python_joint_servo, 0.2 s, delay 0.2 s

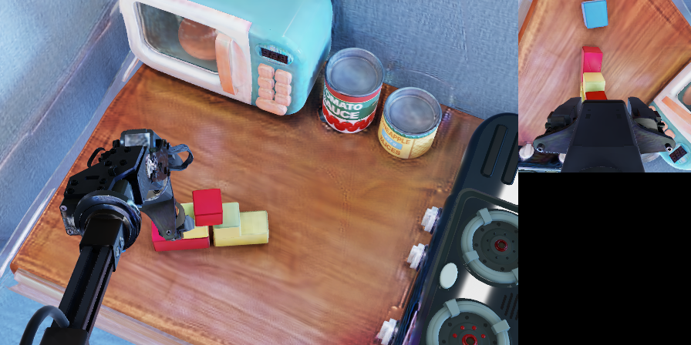R joints 24 0 30 -7 42 -100, 294 109 113, 30 1 -95, 75 62 25, 52. Camera 15 -130 862, 41 21 -89, 45 -89 0
arm.servo_j([0.415, -0.006, 0.529, -0.131, 0.741, -1.751])
arm.gripper.move(0.052)

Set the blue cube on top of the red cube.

arm.servo_j([0.558, 0.046, 0.450, -0.074, 0.901, -1.711])
